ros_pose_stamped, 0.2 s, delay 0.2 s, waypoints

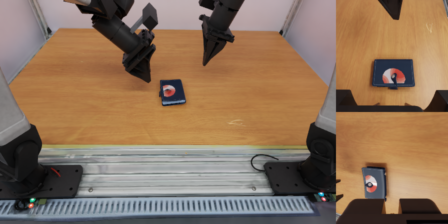R 302 -97 122, 6 30 -95, 5 -95 -30, 0. L 299 73 77, 4 -70 -72, -100 -6 1, 42. Camera -196 31 425, 70 -3 -71, -3 -100 2
right_pose: {position: {x: 0.3023, y: -0.0973, z: 0.1218}, orientation: {x: -0.987, y: -0.018, z: -0.035, w: 0.153}}
right_gripper: {position: 0.0000}
left_pose: {position: {x: 0.2992, y: 0.0733, z: 0.0770}, orientation: {x: 0.676, y: -0.634, z: 0.270, w: 0.261}}
left_gripper: {position: 0.0424}

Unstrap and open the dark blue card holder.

right_pose: {position: {x: 0.2973, y: -0.0780, z: 0.1101}, orientation: {x: -0.986, y: -0.018, z: -0.005, w: 0.163}}
left_pose: {position: {x: 0.2986, y: 0.0725, z: 0.0770}, orientation: {x: 0.676, y: -0.634, z: 0.269, w: 0.262}}
left_gripper: {position: 0.0416}
